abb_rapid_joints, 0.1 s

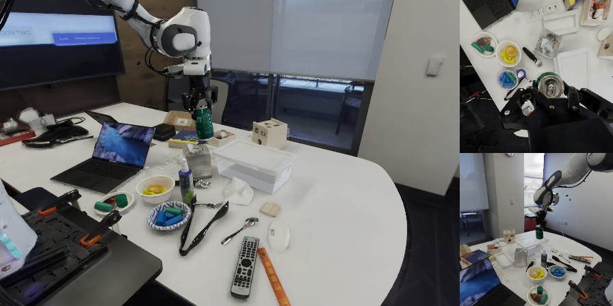R joints 3 21 -13 -111 14 135 89, 637 -81 336, 10 9 -99, 95 -32 7, 65. Camera -72 -651 614, 76 48 -43, 53 -85 -2
MoveAbsJ [3.5,21.1,-13.1,-110.7,14.2,135.3,89.0], vmax, fine, tool0;
g_MoveTo 64.8;

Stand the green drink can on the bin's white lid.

MoveAbsJ [0.7,38.4,-13.8,-85.4,20.5,127.9,104.2], vmax, fine, tool0;
g_MoveTo 64.3;
